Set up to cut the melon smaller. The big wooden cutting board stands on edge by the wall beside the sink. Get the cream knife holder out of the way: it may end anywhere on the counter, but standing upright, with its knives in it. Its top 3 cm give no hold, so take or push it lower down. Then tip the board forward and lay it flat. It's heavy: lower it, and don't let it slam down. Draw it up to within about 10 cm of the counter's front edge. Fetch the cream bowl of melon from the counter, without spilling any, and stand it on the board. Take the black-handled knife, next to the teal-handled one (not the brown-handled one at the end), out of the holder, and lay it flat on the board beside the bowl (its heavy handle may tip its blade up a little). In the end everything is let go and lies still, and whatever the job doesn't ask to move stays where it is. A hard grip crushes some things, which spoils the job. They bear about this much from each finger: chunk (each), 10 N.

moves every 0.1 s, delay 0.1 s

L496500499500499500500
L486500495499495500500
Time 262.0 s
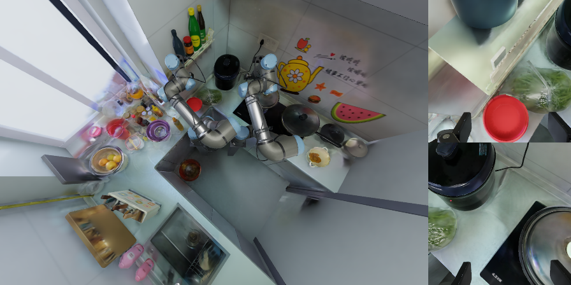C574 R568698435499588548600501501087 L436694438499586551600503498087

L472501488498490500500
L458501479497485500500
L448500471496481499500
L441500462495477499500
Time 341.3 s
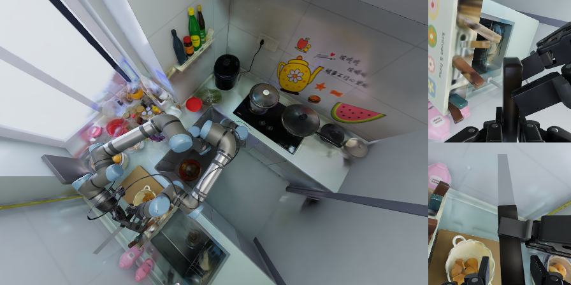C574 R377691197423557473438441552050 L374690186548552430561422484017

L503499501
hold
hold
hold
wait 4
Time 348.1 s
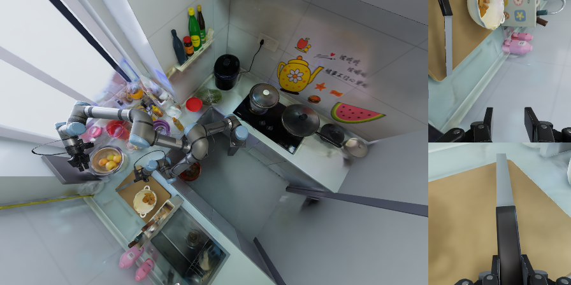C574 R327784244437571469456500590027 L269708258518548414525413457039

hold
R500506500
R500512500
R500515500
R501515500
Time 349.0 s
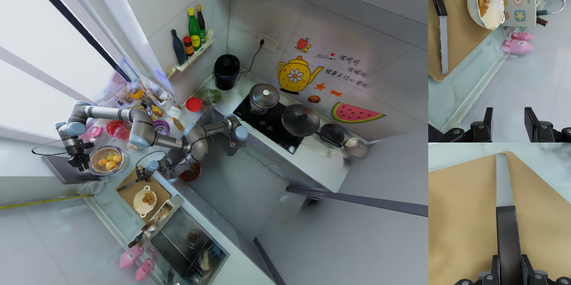C574 R327790244437571469456500590027 L269708258518548414525413457039

R500503500
hold
R500501500500500500515
R500501500500500500515
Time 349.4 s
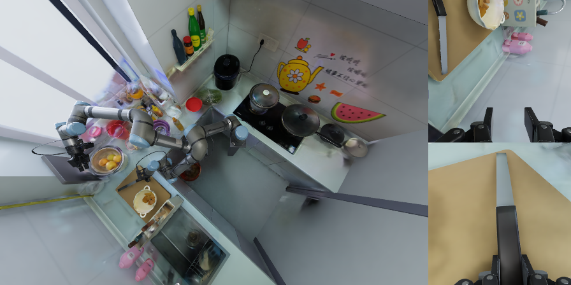C574 R327791244437571469456500590027 L269708258518548414525413457039

R502495501500500500517
R503489501500500500512
R504483502
R503480501
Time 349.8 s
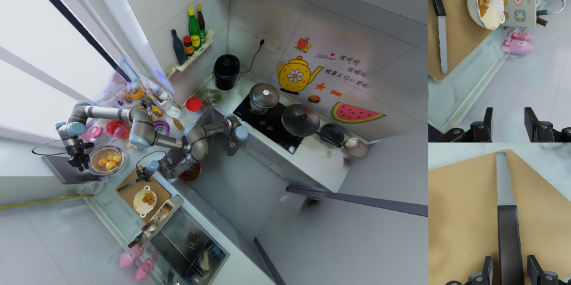C574 R328789245437571469456500590043 L269708258518548414525413457039

R503483501
R503483501
R504482501
R504480501
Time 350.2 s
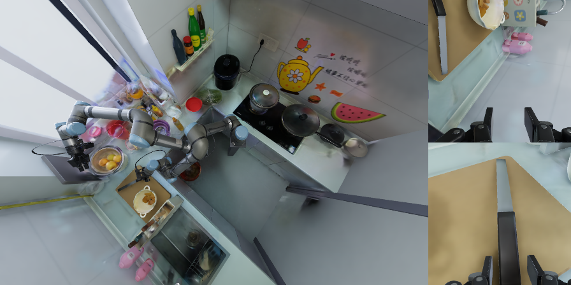C574 R329784245437571469456500590043 L269708258518548414525413457039

R504481501
R502488500
R501493500
R500496499
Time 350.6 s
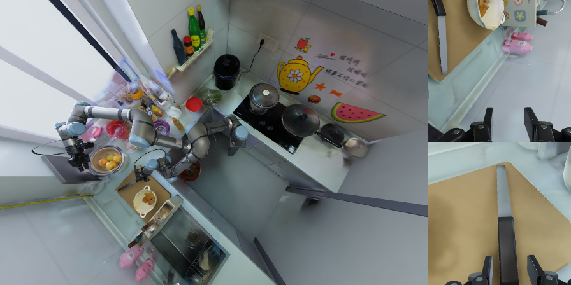C574 R330780246437571469456500590043 L269708258518548414525413457039

R500497500
R500497500
R500497500
R500497500
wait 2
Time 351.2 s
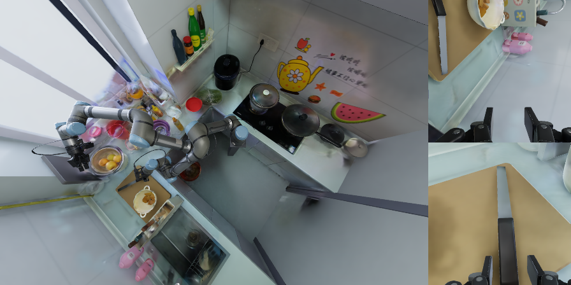C574 R330779246437571469456500590043 L269708258518548414525413457039

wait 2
R504491497
R516467490501499498500
R534435483502497495500
R553408480503496493500
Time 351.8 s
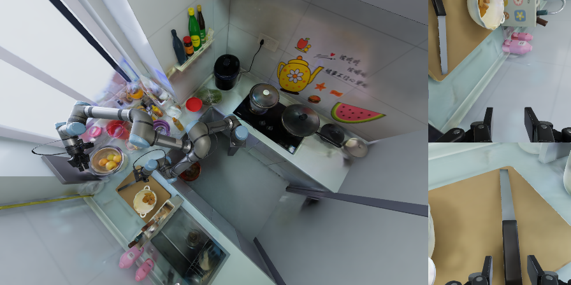C574 R333772244438572469456500590043 L269708258518548414525413457039

R569395483503495492500
R579395489504495493500
R579406498504495493500
R569427503503497494500
